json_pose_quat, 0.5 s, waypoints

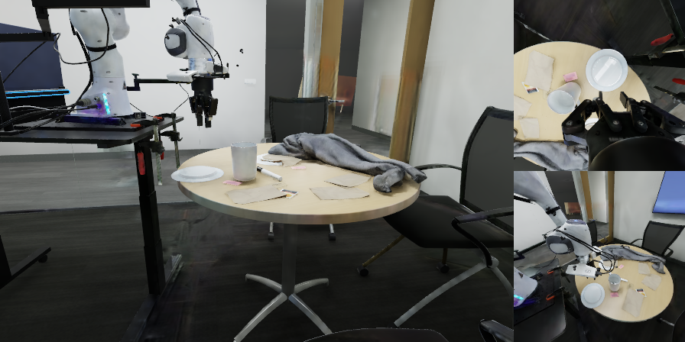R 385 -132 182, -1 0 -100, -74 67 1, 46. Camera 618 -1175 332, -4 95 -29, 100 4 0
{"arm": {"position": [0.385, -0.132, 0.182], "rotation": [0.007, 0.403, -0.915, -0.002], "gripper": 0.046}}

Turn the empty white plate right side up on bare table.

{"arm": {"position": [0.388, -0.141, 0.078], "rotation": [0.001, 0.420, -0.908, -0.001], "gripper": 0.047}}
